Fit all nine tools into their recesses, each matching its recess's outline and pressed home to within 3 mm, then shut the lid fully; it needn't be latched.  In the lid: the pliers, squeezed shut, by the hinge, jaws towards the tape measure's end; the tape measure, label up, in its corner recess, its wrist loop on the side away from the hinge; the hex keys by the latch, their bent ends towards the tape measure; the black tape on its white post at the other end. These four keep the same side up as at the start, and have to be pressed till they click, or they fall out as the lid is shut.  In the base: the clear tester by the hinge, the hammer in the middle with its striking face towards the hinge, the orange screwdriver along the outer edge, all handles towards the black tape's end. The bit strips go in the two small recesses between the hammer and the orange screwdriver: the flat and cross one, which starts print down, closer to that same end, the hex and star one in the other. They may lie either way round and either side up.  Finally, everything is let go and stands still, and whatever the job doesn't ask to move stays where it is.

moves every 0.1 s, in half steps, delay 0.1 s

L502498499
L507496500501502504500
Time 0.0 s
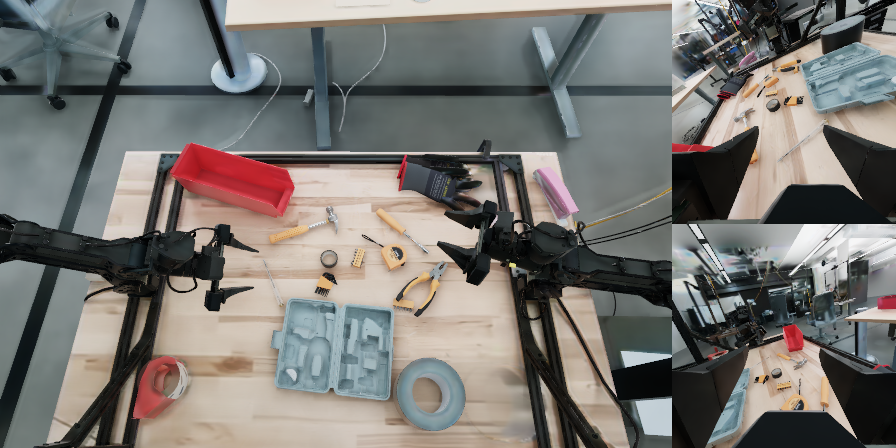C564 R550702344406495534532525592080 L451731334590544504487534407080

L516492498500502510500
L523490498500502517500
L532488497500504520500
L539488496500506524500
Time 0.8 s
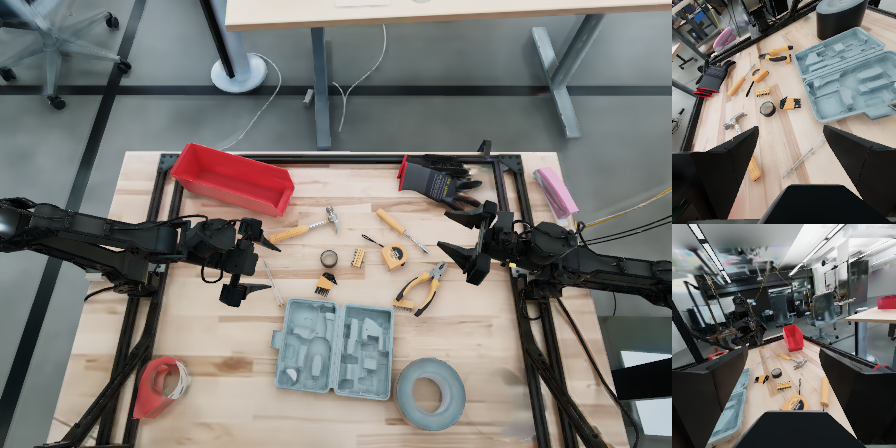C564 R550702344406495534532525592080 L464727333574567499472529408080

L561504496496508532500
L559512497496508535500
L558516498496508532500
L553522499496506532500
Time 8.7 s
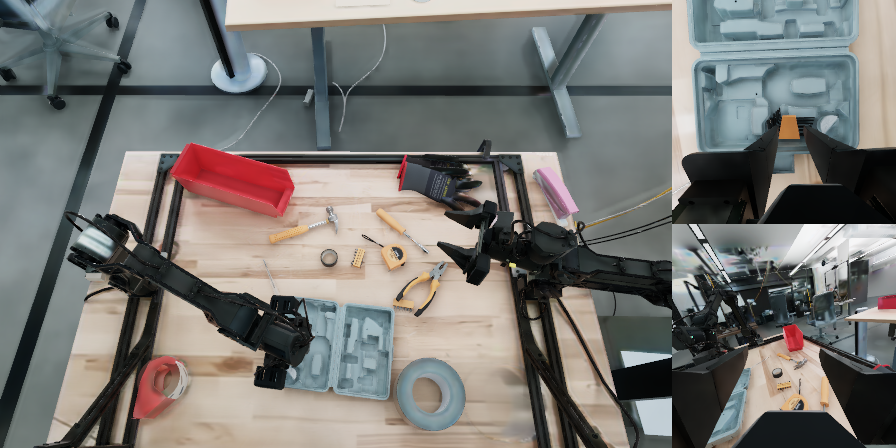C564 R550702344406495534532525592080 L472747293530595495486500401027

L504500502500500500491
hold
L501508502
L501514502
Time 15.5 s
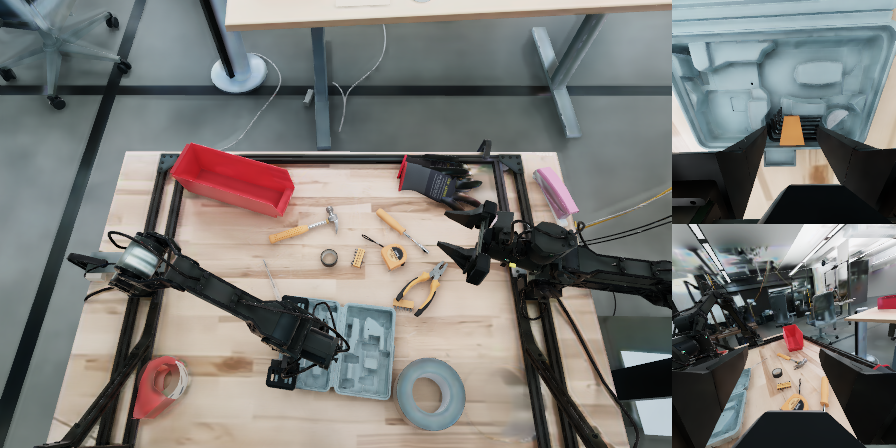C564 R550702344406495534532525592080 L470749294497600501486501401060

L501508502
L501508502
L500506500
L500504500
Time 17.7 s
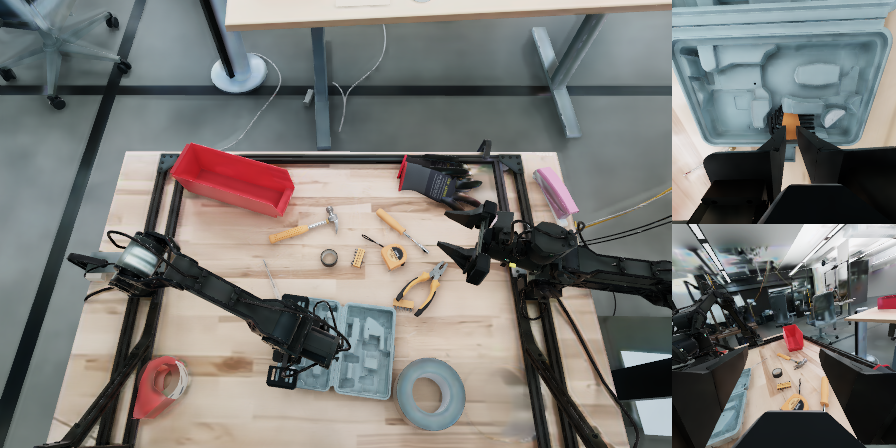C564 R550702344406495534532525592080 L471747294497600502486502401014

L500508500
L500512500
L500516500
L500516500
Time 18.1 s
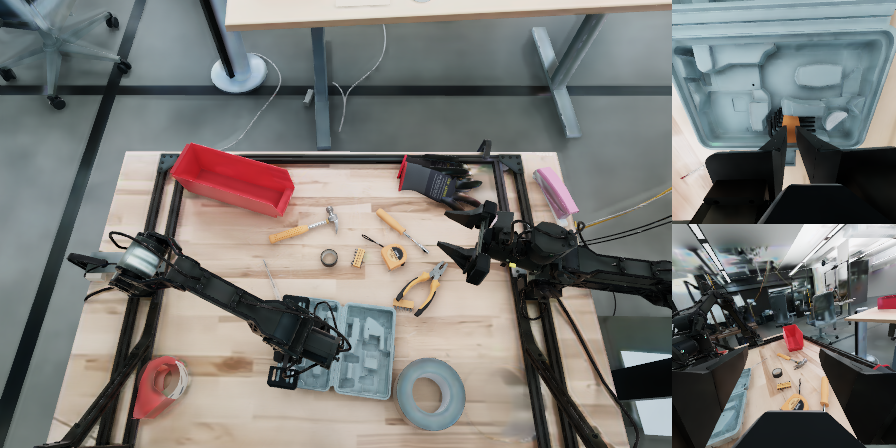C564 R550702344406495534532525592080 L471749294498600502486502401013

L500512500
L500506500
hold
L498490501
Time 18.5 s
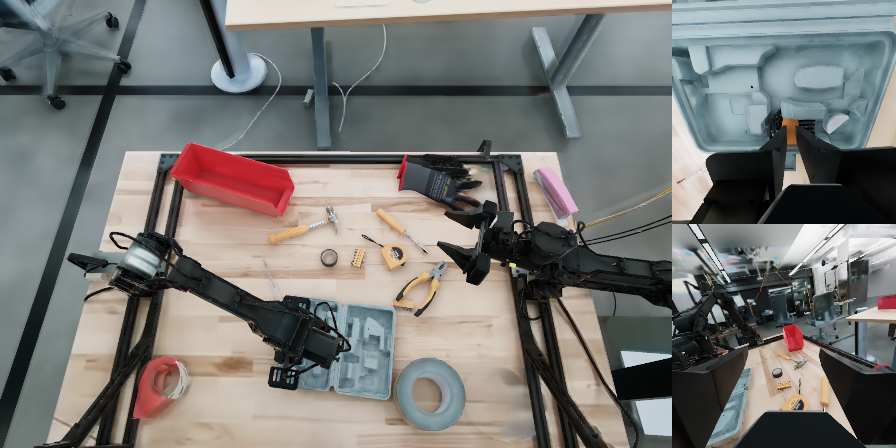C564 R550702344406495534532525592080 L471750294498600502486501401013

L496476501
L498462501500500500540
L500452500500500500540
L500468500500500500534
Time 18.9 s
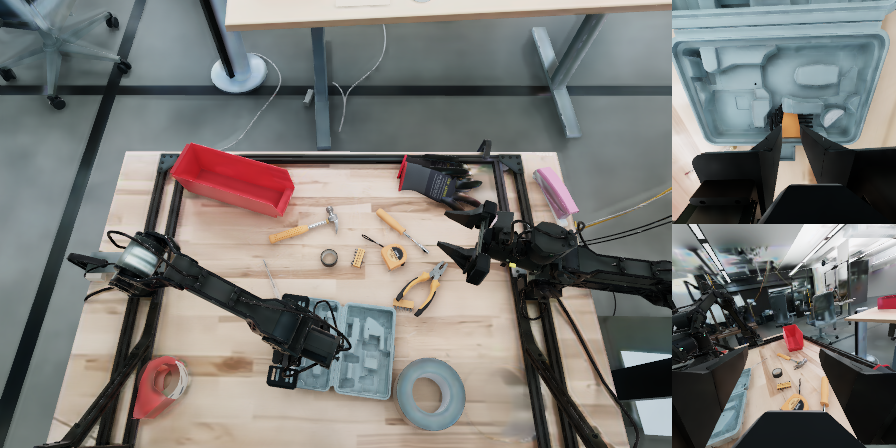C564 R550702344406495534532525592080 L471746294497600502486502401034

L500488500500500500514
L500498500500500500505
hold
hold
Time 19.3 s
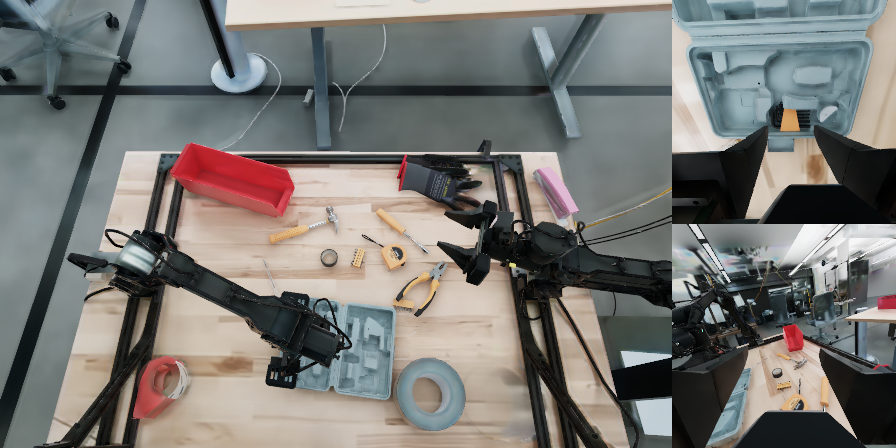C564 R550702344406495534532525592080 L471743294497600502486502401057

L492504503500500500460
L486508505500500500460
L490512503499500498466
L498512501499500498485
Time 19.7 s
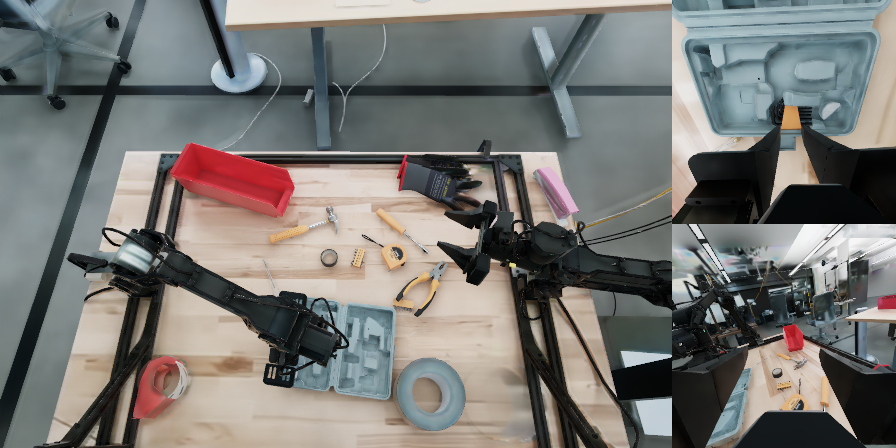C564 R550702344406495534532525592080 L469744295497600502486502401022

L502516499500500500495
L502518499
L500518500
L500516500
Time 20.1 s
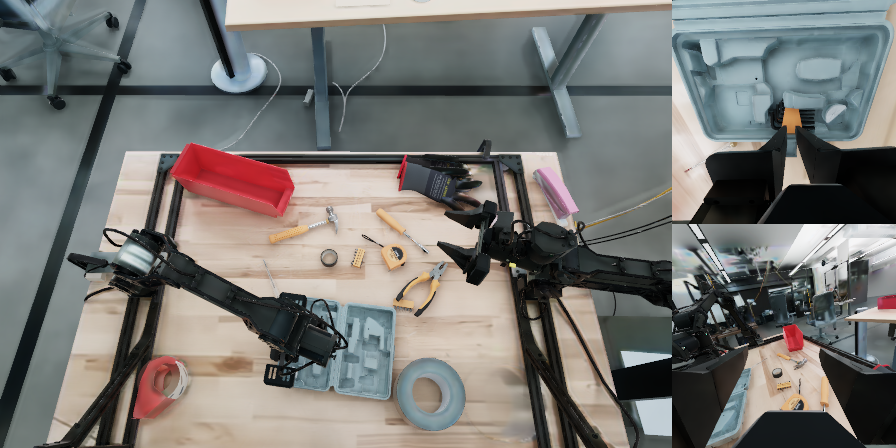C564 R550702344406495534532525592080 L469747295497600502486502401013

L500514500
L500514500
L500514500
L500512500
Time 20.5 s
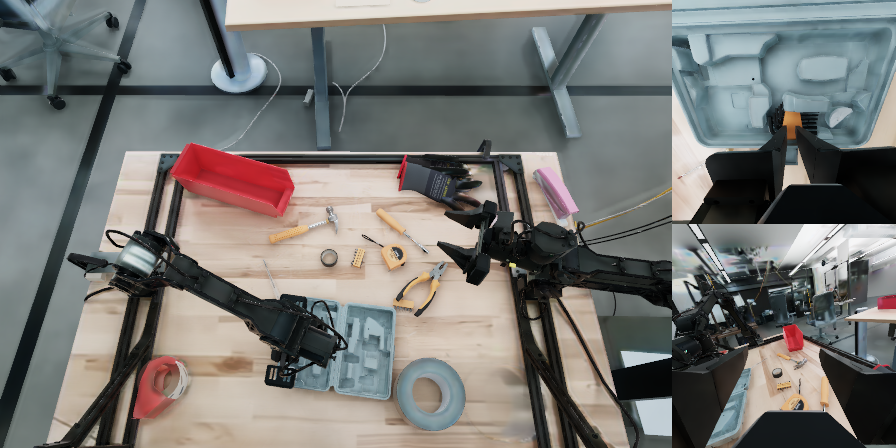C564 R550702344406495534532525592080 L470750295498600502486502401013

L499508498
L497506500
L498490501
L498474501
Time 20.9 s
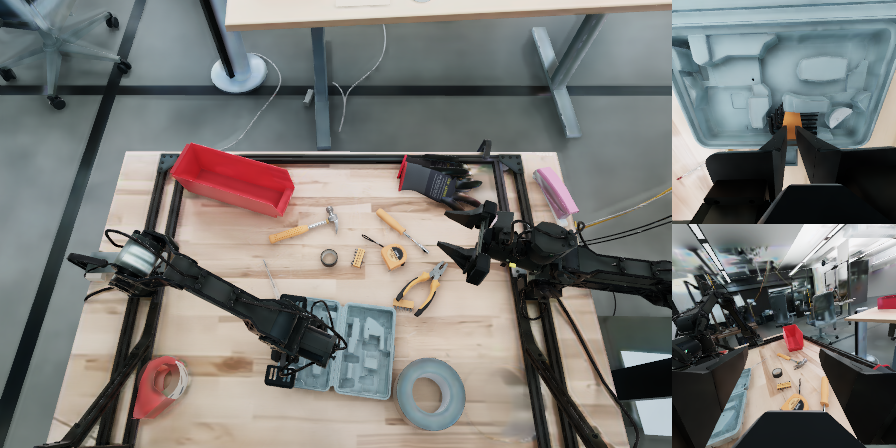C564 R550702344406495534532525592080 L470750295498600502486501401013

L498462501500500500540
L500454500500500500540
L500470500500500500533
L502488499499500498514
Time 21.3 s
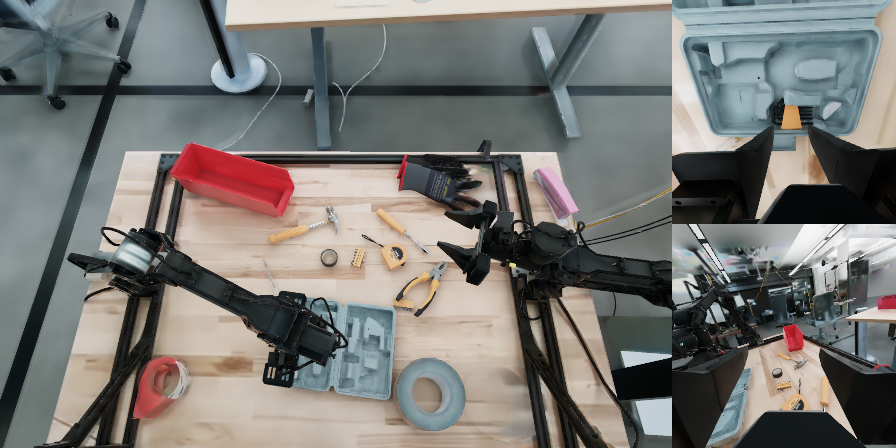C564 R550702344406495534532525592080 L469743295497600502486502401048

L500500500500500500505
hold
hold
hold
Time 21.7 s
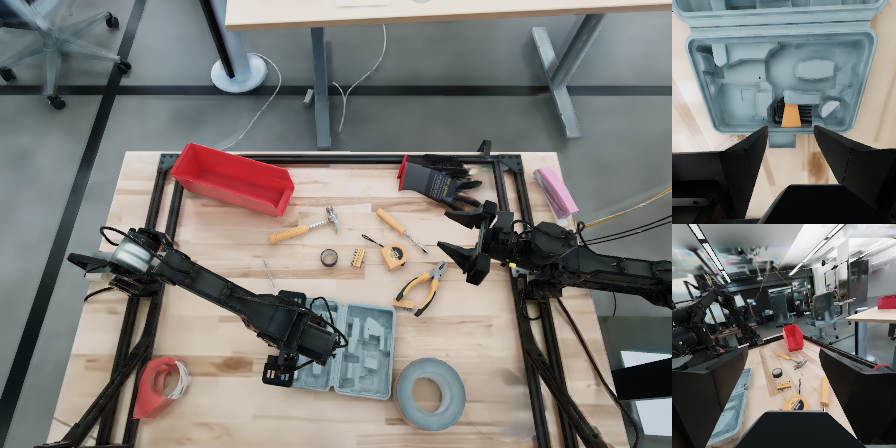C564 R550702344406495534532525592080 L469743295497600502486502401057

hold
L510498510499496498500
L535496541499488498500
L566494588499476498500
L583492632499466498500
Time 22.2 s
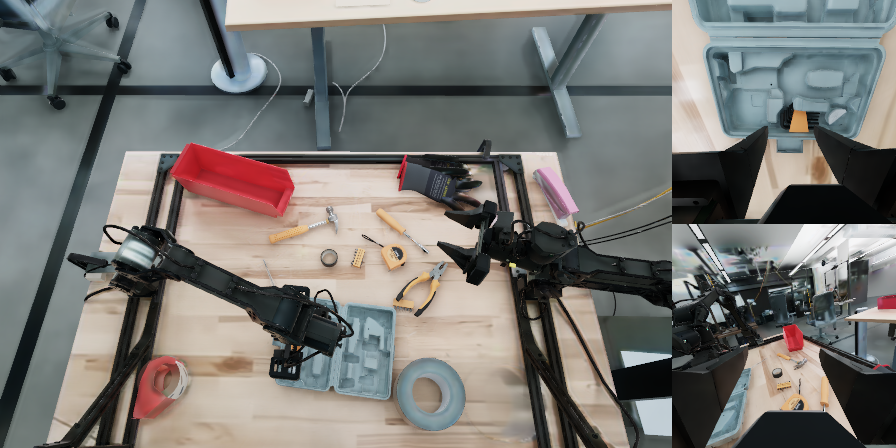C564 R550702344406495534532525592080 L474742300498600501492501400057

L583492662498460497500
L570494676499460496500
L548498673500464497500
L527498643499470498500
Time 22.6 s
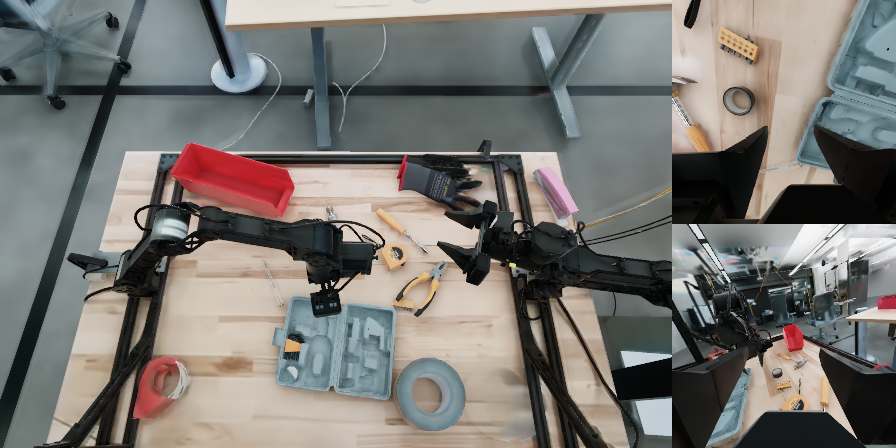C564 R550702344406495534532525592080 L489741332500600500519500402057

L513498594499480498500
L504500536500492500500
L502500506
hold
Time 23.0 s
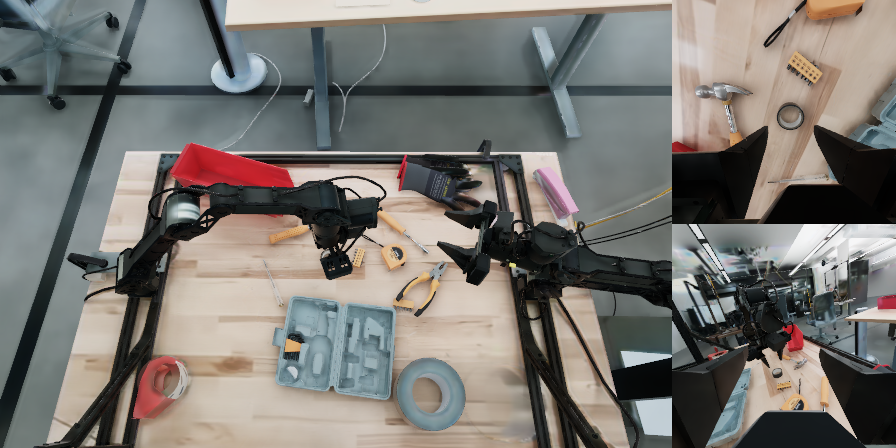C564 R550702344406495534532525592080 L491741348501600500530500405057

hold
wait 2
L501512502
L501526502
L504530502
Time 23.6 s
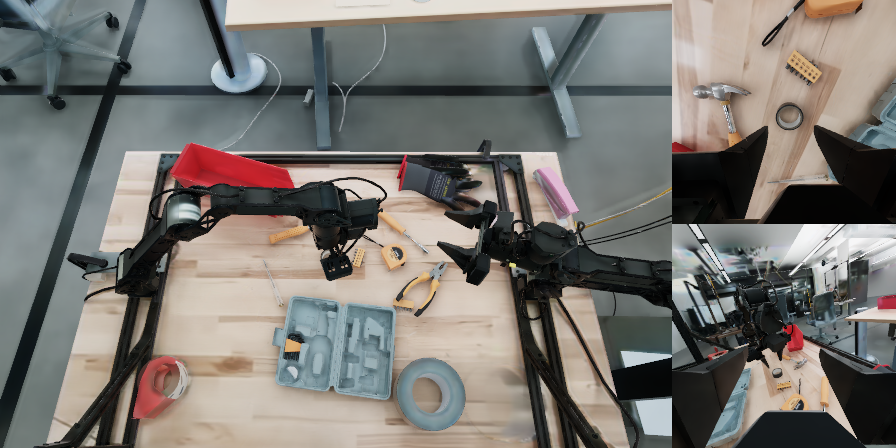C564 R550702344406495534532525592080 L491742348500600500530500405057

L503524500
L500522500
L500526500
L500520500
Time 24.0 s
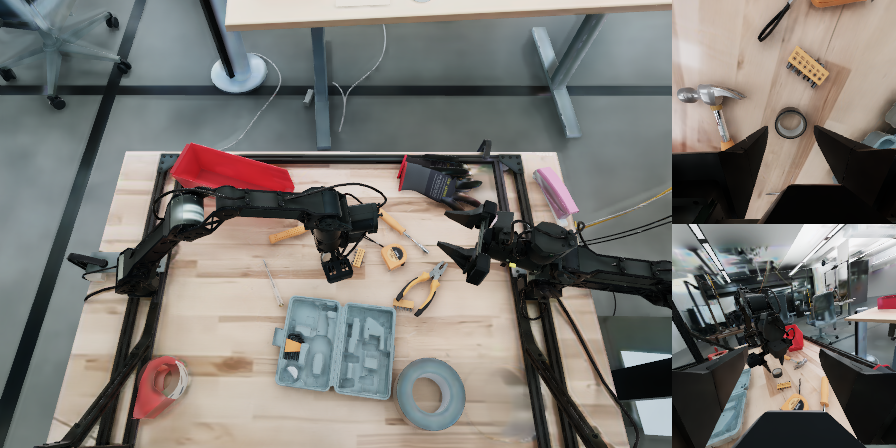C564 R550702344406495534532525592080 L492748348500600500530500405057

L500516500
L500514500
L500510500
L498510501
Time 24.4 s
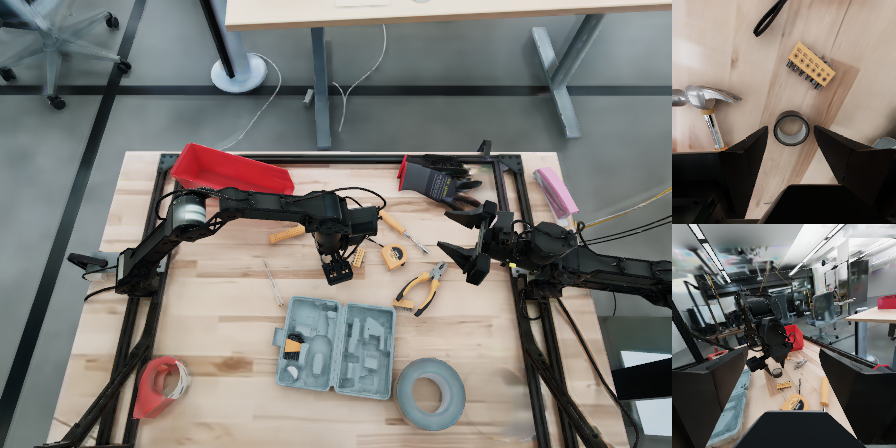C564 R550702344406495534532525592080 L492751348500600500530500405057

L500506500500502500473
L500502500500502500473
L500500500500500500482
L500500500500500500489
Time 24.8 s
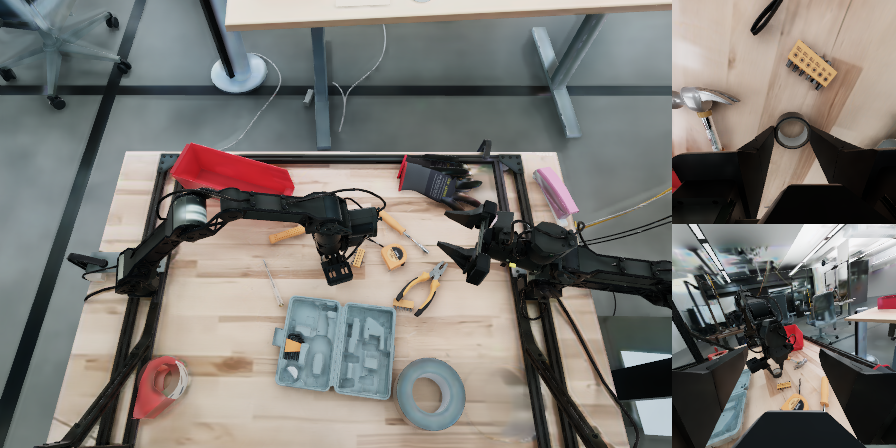C564 R550702344406495534532525592080 L492752348501600500529500404042

L500496500500500500489
L500492500500500500489
L497456500
L497422500
L500440500
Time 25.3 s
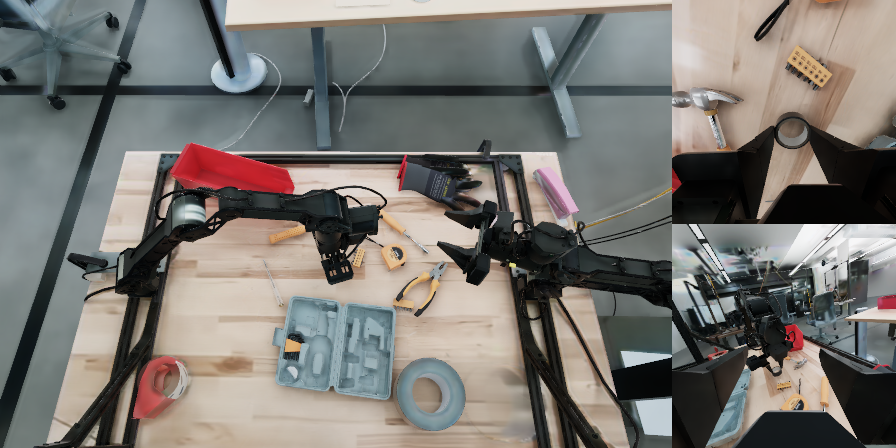C564 R550702344406495534532525592080 L492747348501600500529500404042

L500480500
L500502500
hold
hold
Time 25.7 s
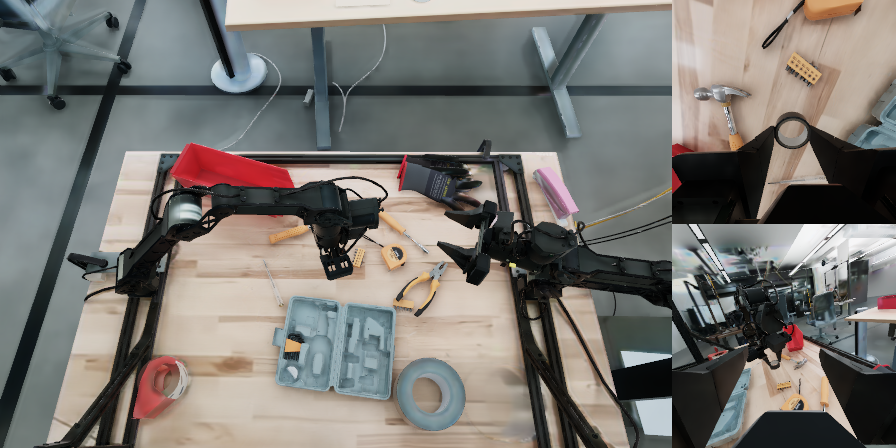C564 R550702344406495534532525592080 L492741348500600500529500404042

hold
L500500483500506500490
L502500437500518500490
L495502377500536500490
L482504328500552500490
